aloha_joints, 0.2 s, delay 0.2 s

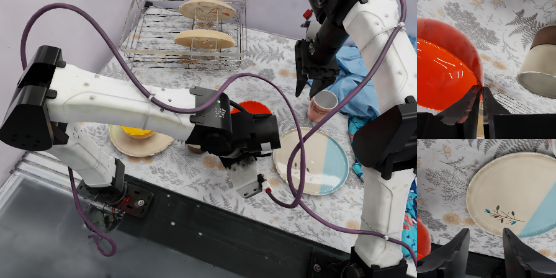R joints 30 131 142 -92 -2 14, 361 -80 182, 12 9 -99, 29 -95 -5, 30. L joints -69 86 65 -53 -22 71, 200 55 145, 45 -12 -88, -61 69 -40, 4. Camera -124 1 697, 46 16 -87, 34 -94 0
[-1.198, 1.494, 1.143, -0.917, -0.377, 1.231, 0.04, 0.524, 2.289, 2.471, -1.608, -0.030, 0.236, 0.32]

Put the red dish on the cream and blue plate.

[-1.204, 1.485, 1.134, -0.905, -0.391, 1.226, 0.00, 0.821, 2.020, 2.217, -1.520, 0.050, 0.032, 0.33]
